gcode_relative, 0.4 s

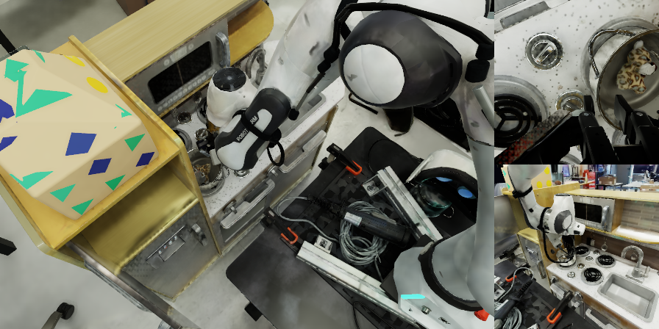R 596 104 107, 11 9 -99, 34 93 12, 23. Camera 191 364 976, 33 -30 -89, -68 -74 0

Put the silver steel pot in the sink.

G91 G1 X-0.5 Y-0.4 Z-30.7 A0.0 B0.0 C0.0 S23.8
